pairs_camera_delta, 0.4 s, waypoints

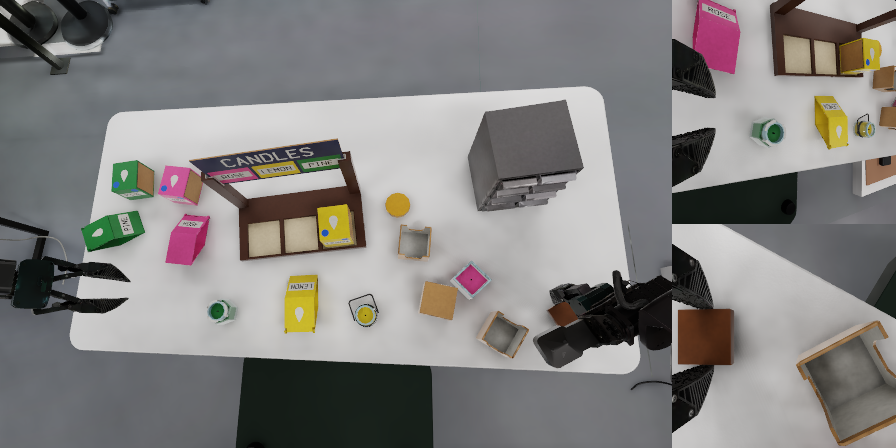R 440 175 767, 15 25 96, -47 -84 29, 51. L -404 125 766, 75 16 64, -1 97 -24, 30. Camera 861, -15 -24 -96

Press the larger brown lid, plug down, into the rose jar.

R: position x=-7 y=-7 z=-30 rotation rx=+0.0 ry=+0.0 rz=+0.0 grip=-41 | L: position x=+0 y=+0 z=+0 rotation rx=-0.1 ry=+0.0 rz=+0.0 grip=+1
